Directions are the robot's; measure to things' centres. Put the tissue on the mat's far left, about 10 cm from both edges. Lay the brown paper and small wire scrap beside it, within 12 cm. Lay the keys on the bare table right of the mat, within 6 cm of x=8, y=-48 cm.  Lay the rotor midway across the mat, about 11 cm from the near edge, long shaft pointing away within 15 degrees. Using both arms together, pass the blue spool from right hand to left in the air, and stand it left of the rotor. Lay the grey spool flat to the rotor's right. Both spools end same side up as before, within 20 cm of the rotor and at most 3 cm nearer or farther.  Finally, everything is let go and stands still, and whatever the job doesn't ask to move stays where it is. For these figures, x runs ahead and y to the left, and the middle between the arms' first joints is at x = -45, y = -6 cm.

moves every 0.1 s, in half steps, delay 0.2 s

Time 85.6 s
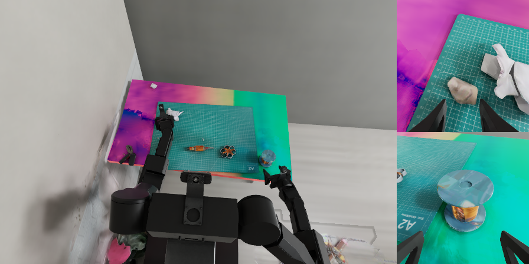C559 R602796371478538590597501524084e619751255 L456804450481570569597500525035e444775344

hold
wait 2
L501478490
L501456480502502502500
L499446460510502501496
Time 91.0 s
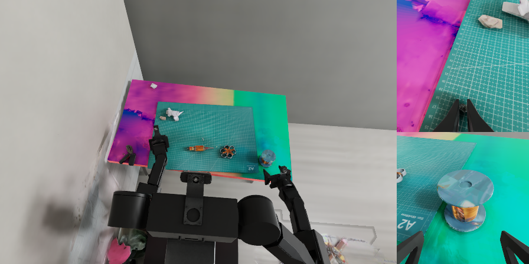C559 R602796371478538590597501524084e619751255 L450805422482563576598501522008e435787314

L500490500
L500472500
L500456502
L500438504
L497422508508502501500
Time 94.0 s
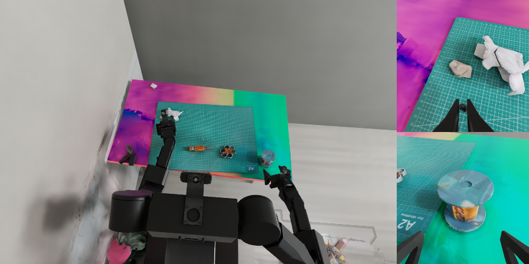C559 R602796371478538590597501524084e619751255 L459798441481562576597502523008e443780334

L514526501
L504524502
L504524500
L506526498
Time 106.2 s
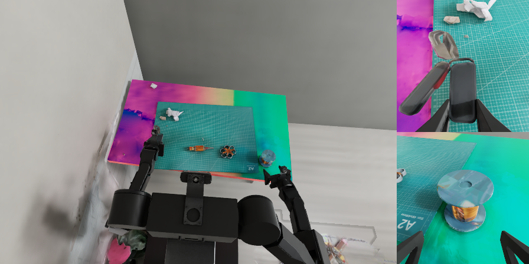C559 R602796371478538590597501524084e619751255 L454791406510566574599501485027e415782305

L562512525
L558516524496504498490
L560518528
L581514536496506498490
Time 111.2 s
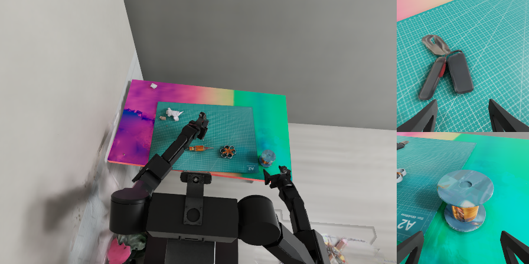C559 R602796371478538590597501524084e619751255 L512795430542571557581499441056e437770349

L485474461500536504500
L489472463502538502500
L488468467504538502500
L484474467504536504500
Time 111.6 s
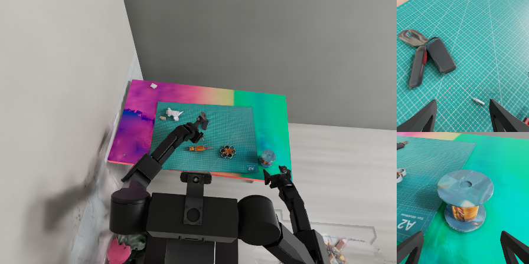C559 R602796371478538590597501524084e619751255 L510793421555573541562498421056e426767349

L485478463502536504500
L487482461500538504500
L487482463502538506500
L491488483504520504500
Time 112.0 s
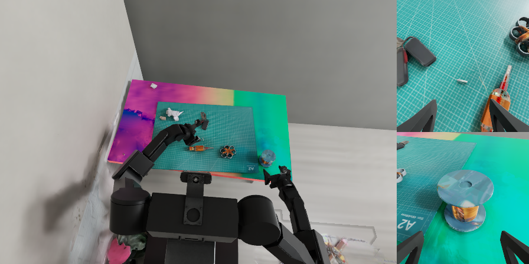C559 R602796371478538590597501524084e619751255 L506790412563574524538498407056e418762350

L493494484502516502500
L498498472500524502500
L494498478500522504500
L493496492500512504500
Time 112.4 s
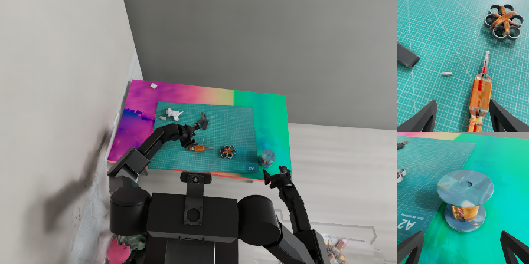C559 R602796371478538590597501524084e619751255 L505789406565575513521499402056e414758352

L498502494502510502500
L501508490500514502500
L499512490500514504500
L500508494500514502500
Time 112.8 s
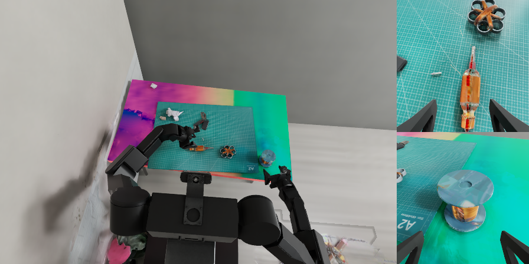C559 R602796371478538590597501524084e619751255 L504789404565576507511500401056e413756354

L501508492500514502500
L500508498500508504500
hold
L504498502
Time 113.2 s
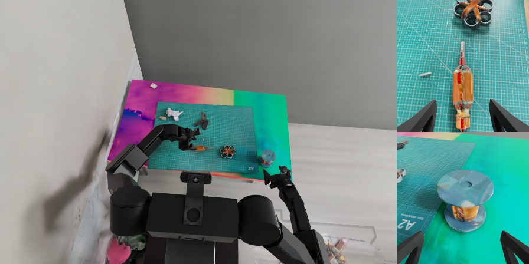C559 R602796371478538590597501524084e619751255 L504791402564577501503499400056e413755355

L504498502
L504498502
L504498500
L504498500
hold
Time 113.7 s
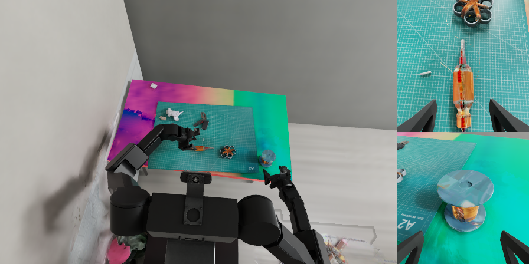C559 R602796371478538590597501524084e619751255 L504791403564577501502500400056e414755356

hold
L514514499
L526530498
L534544495
L537550491
L525550490
L519544491
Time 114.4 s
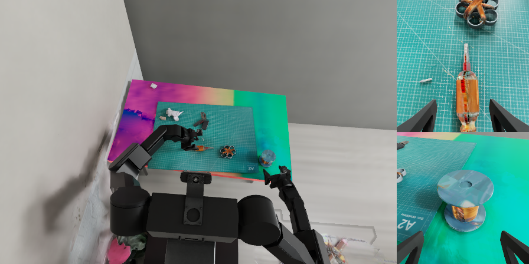C559 R602796371478538590597501524084e619751255 L509796404564577503502502400056e417756357

L515538487
L513532485
L511524483496500498463
L507520483496500498463
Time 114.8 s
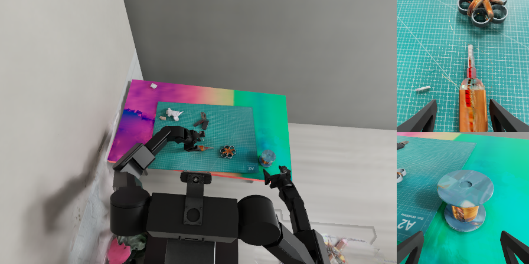C559 R602796371478538590597501524084e619751255 L511800405564577503502502400056e421757358

L505520482496500500476
L505518484496500500489
L505518484496500500489
L505518484496500500489
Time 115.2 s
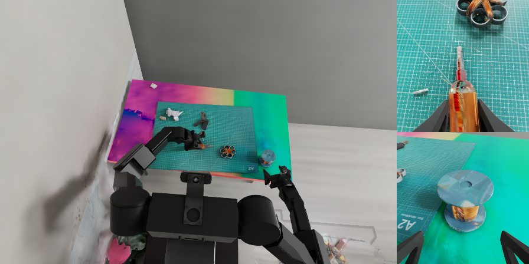C559 R602796371478538590597501524084e619751255 L511801405565576503502502400031e421757357

L505512484
L503506484
L503488484
L501474486
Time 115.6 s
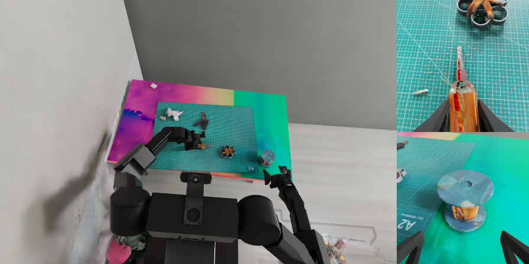C559 R602796371478538590597501524084e619751255 L512801405564576503503502400031e421757357

L503454490
L506434496
L504444504506502496490
L499466508506500496490
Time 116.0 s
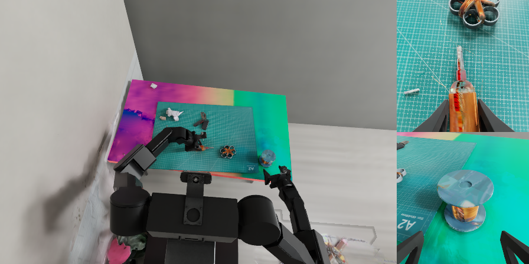C559 R602796371478538590597501524084e619751255 L512798401562578499502497400031e421758357

L495474514506498496490
L495474514506498496490
L497474512
L497476510
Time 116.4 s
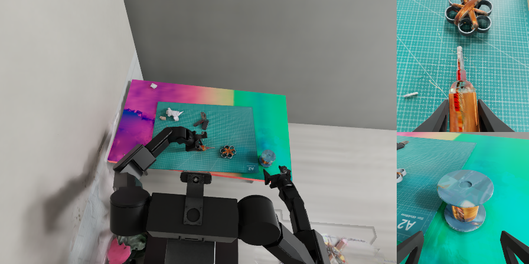C559 R602796371478538590597501524084e619751255 L512796401563578499502497400031e420757357

L499480508
L499486508
L501488508
L500490506
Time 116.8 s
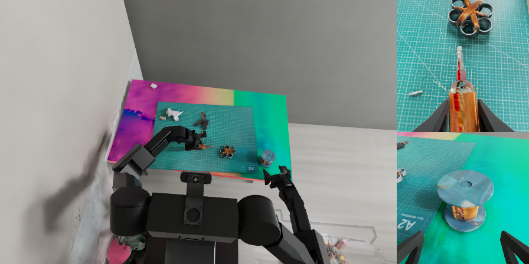C559 R602796371478538590597501524084e619751255 L512795401564577501502499400031e420757357

L500492504
hold
hold
hold
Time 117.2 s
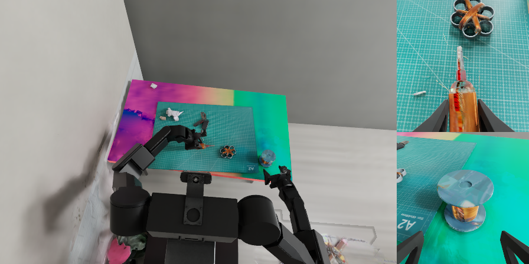C559 R602796371478538590597501524084e619751255 L512793402564577501502500400031e420757357

L502498500500484500490
L506498498500468500490
L510506479500466498490
L513526461496466498490
L517528461494466498490
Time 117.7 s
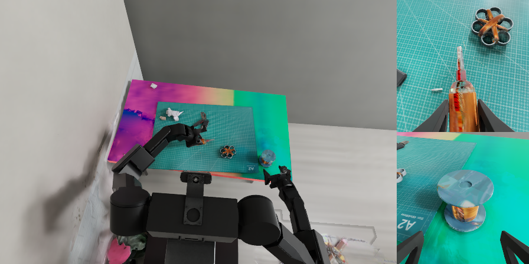C559 R602796371478538590597501524084e619751255 L512789406562577517523502403031e419760353

L526512466498468496490
L534506467500468494490
L532508470498468494490
L528512470496466494490
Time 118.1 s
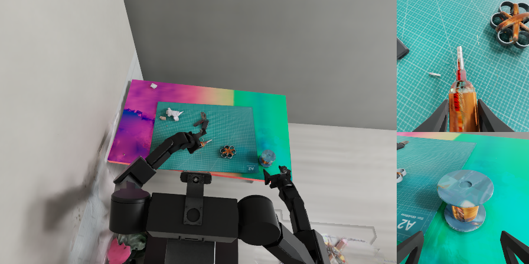C559 R602796371478538590597501524084e619751255 L511793404554577534550502414031e422769344

L526518468496466496490
L528516468496466496490
L528514470498466494490
L528514472498466494490
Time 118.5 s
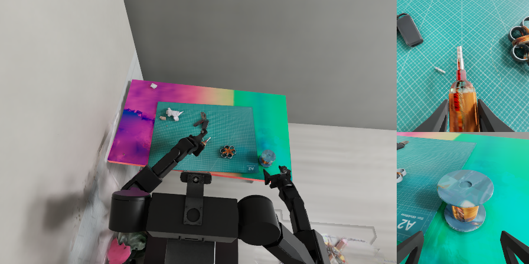C559 R602796371478538590597501524084e619751255 L512794403542577548573503432031e430776337

L526518470496466496490
L526520472496466496490
L526522472496466496490
L524530470492466499490
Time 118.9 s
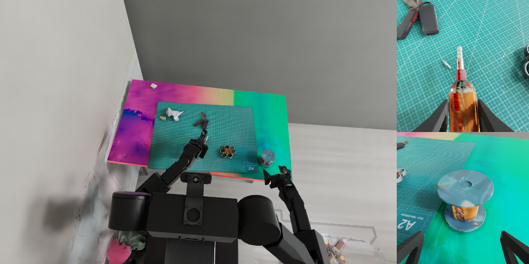C559 R602796371478538590597501524084e619751255 L513794403528575560589502455031e441782330

L524536470492466499490
L524538474494474498490
L522540474492482499490
L510538479494484502490
